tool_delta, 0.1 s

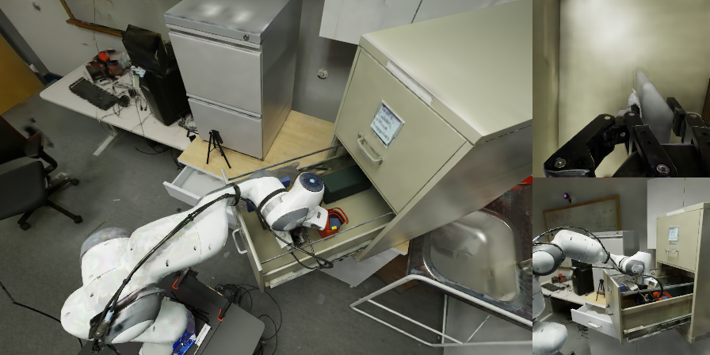R 84 891 355, -9 100 -3, -45 -1 90, 26. Camera 1098, 0 82 57, 100 0 0

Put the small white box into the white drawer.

R500498497501501500474
